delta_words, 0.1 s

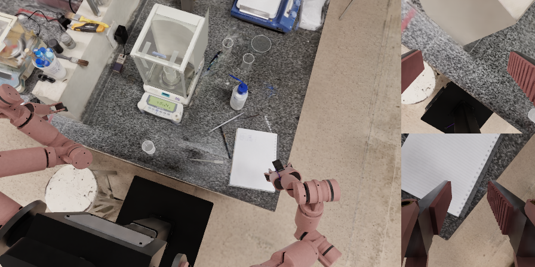R 283 1022 148, 9 94 32, 91 -21 35, 38. L -581 1021 373, 7 95 31, 92 -18 34, 81. Camera 1220, 0 96 27, 100 0 0

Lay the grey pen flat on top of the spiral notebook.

R left 1 down 2 near 1 tipleft 1 close 16 L tipaway 0
